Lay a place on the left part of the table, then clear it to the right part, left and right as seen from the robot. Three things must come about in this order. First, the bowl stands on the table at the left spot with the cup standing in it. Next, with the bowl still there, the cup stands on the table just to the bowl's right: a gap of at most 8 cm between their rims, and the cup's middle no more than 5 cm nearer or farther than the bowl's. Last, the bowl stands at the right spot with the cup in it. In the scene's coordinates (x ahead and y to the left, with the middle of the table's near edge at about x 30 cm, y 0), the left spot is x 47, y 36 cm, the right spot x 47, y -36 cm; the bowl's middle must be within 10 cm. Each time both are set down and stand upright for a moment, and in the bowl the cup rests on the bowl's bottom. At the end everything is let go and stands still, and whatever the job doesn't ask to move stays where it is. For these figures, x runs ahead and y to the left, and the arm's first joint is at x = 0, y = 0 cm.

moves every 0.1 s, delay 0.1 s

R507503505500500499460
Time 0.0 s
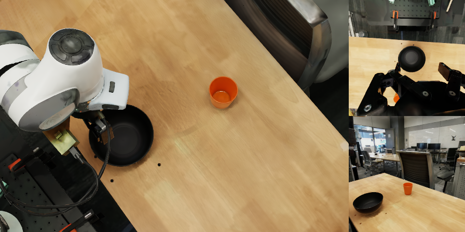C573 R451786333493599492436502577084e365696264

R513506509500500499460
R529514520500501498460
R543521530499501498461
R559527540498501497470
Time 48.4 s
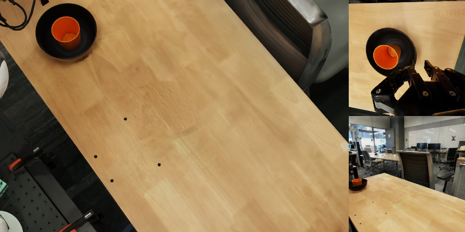C573 R408839438512598486440518578027e398720339

R503501499497500500500
R502499498497500500500
R501499497497500500500
R500499498
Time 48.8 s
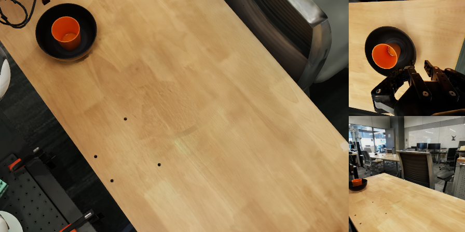C573 R409839438513598485441520578027e398721340

hold
hold
R498501500
hold
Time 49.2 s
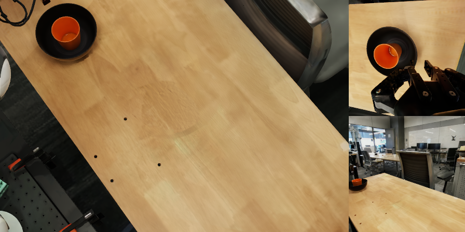C573 R409839438513598484441521578027e398722340

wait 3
R501509498
R502519497
R504531495
R506541495
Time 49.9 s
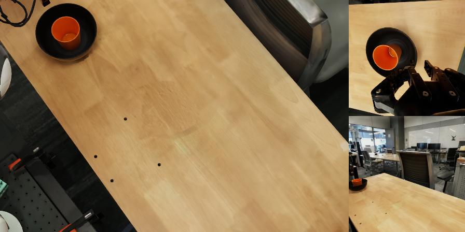C573 R408842437512598482441522578027e399723341

R508542496
R508539496
R506530496
R505522497
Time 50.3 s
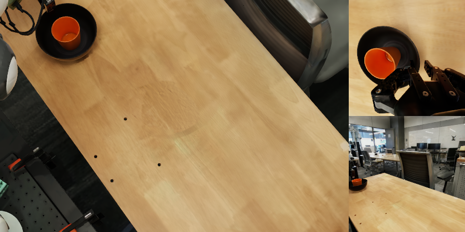C573 R410854435512597481440522577027e400727344

R503512498503501499473
R502506499503501499473
R502502499503501499475
R502501500503501499485
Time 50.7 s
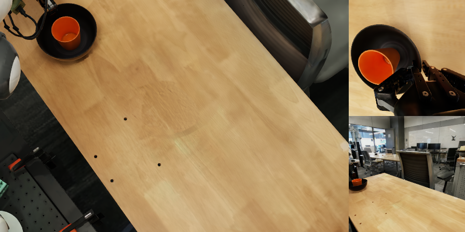C573 R410857435512597481440522577006e400729345

R502501500503501499494
R501501499503501500500
R501501499503501500500
hold
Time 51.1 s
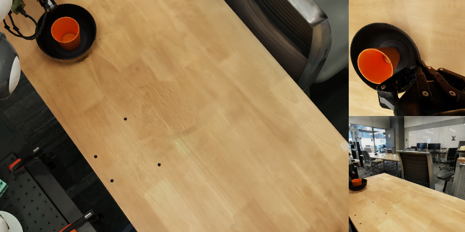C573 R411857435512598482440522577004e400729345

hold
hold
hold
R500502499
